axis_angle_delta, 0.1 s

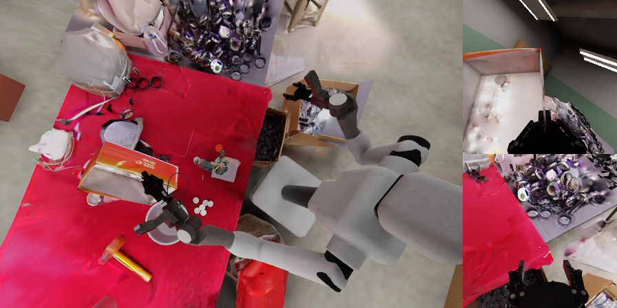R 455 -349 195, 80 -8 -59, -11 -99 -1, 70. L 687 369 428, 95 -26 19, -32 -77 55, 3. Camera 425 195 1119, 8 -11 -99, -80 -60 0

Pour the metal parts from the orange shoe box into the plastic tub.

right position: 0.0 0.0 0.0; rotation: -0.97 0.24 -0.02 0.1
left position: -3.0 4.5 -4.8; rotation: -0.83 -0.17 0.54 6.6; gripper: 0.0
